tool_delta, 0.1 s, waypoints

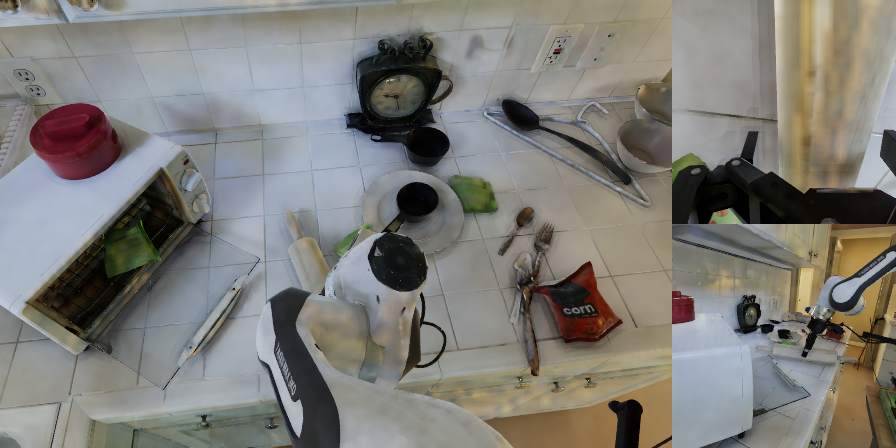R -14 738 296, -24 94 23, -91 -14 -39, 88. Camera 763, 0 84 54, 100 0 0

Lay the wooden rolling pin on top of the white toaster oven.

R500501500500500499460
